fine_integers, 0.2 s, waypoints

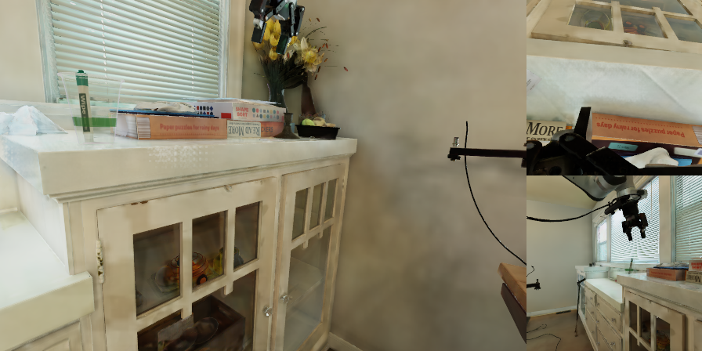R 662 -46 206, 28 -3 -96, 14 99 1, 88. Camera 396 509 63, 42 -89 -20, -90 -44 6
66248,-4617,20558,2006,28489,-102,8840

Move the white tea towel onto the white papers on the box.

78717,-5479,21094,2179,26789,-516,8840
